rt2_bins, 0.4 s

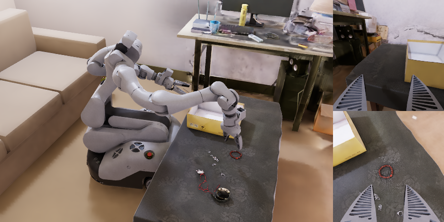R 623 -311 130, 18 21 -96, 74 -68 -1, 84. L 331 264 100, 93 1 -38, 1 -100 0, 119. Base. Camera 446 -1633 1221, -11 82 -56, 99 14 0

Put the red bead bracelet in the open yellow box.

0 153 168 87 108 143 140 74 128 128 128 128 128 128 2 128 128 129
